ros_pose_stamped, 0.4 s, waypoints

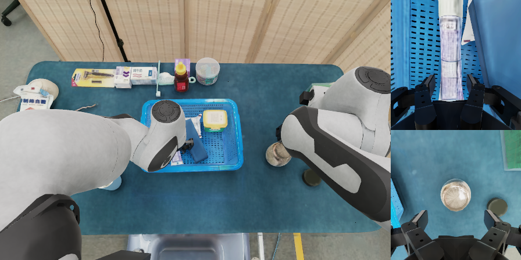R 480 -280 181, 0 0 -100, -9 -100 0, 85. L 456 98 23, 0 0 -100, 26 -97 0, 49. Camera 215 15 826, 39 2 -92, 10 -99 2
right_pose: {position: {x: 0.4797, y: -0.2801, z: 0.1815}, orientation: {x: 0.999, y: -0.045, z: 0.001, w: 0.002}}
right_gripper: {position: 0.0847}
left_pose: {position: {x: 0.4561, y: 0.0976, z: 0.0232}, orientation: {x: 0.991, y: 0.132, z: 0.000, w: 0.002}}
left_gripper: {position: 0.0486}

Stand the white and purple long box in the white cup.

right_pose: {position: {x: 0.4803, y: -0.2803, z: 0.1819}, orientation: {x: 0.999, y: -0.045, z: -0.001, w: 0.000}}
right_gripper: {position: 0.0849}
left_pose: {position: {x: 0.4562, y: 0.0973, z: 0.0218}, orientation: {x: 0.992, y: 0.129, z: 0.000, w: 0.004}}
left_gripper: {position: 0.0446}
